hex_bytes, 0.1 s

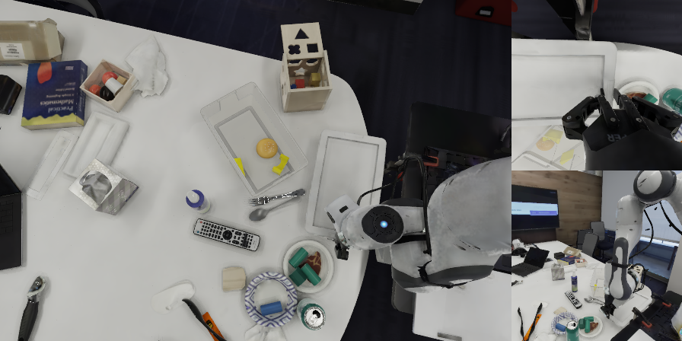R 239 918 56, 3 100 1, -21 1 -98, 27. Camera 992, 0 96 26, 100 0 0

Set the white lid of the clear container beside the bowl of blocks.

800800800800800800FFF
